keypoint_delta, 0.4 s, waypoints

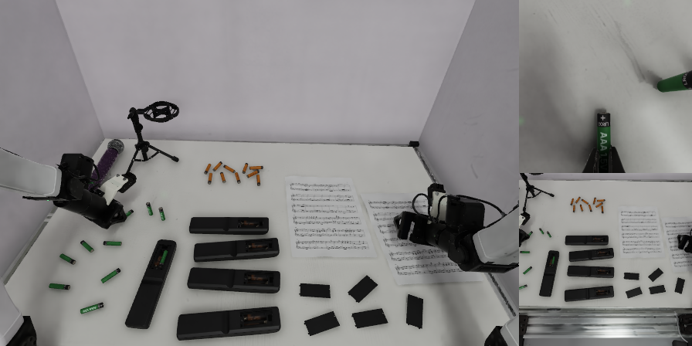R 415 639 549, -4 58 81, -99 -16 6, 94. L -359 656 576, 26 86 43, 85 1 -53, 9. Camera 670, 1 65 76, 100 -2 0

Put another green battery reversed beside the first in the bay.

R500500500500500500500500500 L502415499487498512502497501
